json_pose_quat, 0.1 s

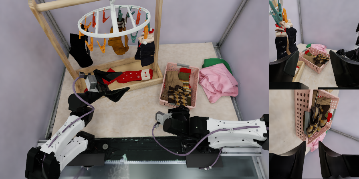R 166 -190 143, 81 10 -58, 59 -1 81, 34. L 218 96 354, 37 -84 39, -92 -40 2, 83. Camera -158 16 955, 48 4 -88, 0 -100 -4
{"right": {"position": [0.166, -0.190, 0.143], "rotation": [0.288, 0.618, 0.641, 0.353], "gripper": 0.034}, "left": {"position": [0.218, 0.096, 0.354], "rotation": [0.462, 0.465, -0.295, 0.695], "gripper": 0.083}}

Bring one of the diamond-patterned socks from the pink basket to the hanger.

{"right": {"position": [0.165, -0.194, 0.142], "rotation": [0.294, 0.614, 0.646, 0.345]}, "left": {"rotation": [0.462, 0.466, -0.294, 0.695]}}
